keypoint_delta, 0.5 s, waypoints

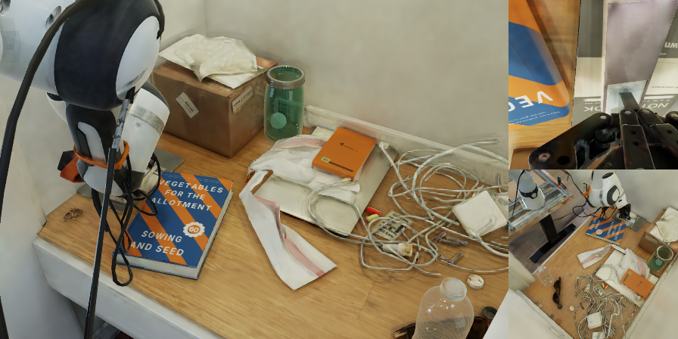R -249 627 806, 9 86 50, -91 -13 39, 0. Camera 662, 0 62 78, 100 0 0

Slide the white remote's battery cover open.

R505512516494499503502501499
